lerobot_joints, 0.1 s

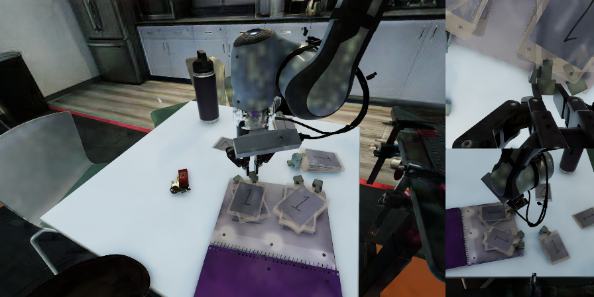R joints 7 42 3 -120 -23 162 88, 542 120 46, 1 -5 -100, 84 54 -2, 20. Camera 403 541 467, 37 -70 -61, -91 -42 -7
{"j1.pos": 7.3, "j2.pos": 42.3, "j3.pos": 3.5, "j4.pos": -119.9, "j5.pos": -23.2, "j6.pos": 162.0, "j7.pos": 87.6, "grip.pos": 23}

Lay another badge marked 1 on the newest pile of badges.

{"j1.pos": 3.7, "j2.pos": 36.6, "j3.pos": 5.5, "j4.pos": -123.0, "j5.pos": -23.0, "j6.pos": 158.5, "j7.pos": 83.9, "grip.pos": 0}
